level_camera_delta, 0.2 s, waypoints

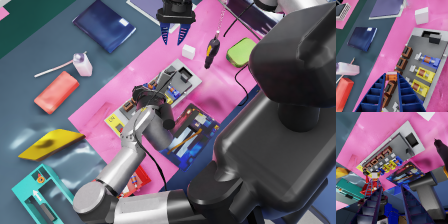R 16 876 559, -11 92 -38, 99 14 4, 37. L -67 981 436, -7 66 75, 88 39 -26, 22. Camera 1150, 0 94 33, 100 0 0

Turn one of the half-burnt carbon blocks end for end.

R500500500500500500501 L493503510488467474478
